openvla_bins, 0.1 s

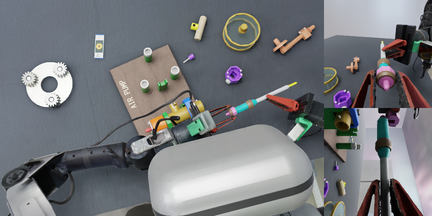R 274 -28 885, -95 -32 5, 0 -18 -98, 9. L 162 13 862, 91 -42 8, 42 89 -15, 21. Camera 1037, 0 -17 -98

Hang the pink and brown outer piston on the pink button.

128 128 128 128 128 128 0 128 128 129 128 128 128 0
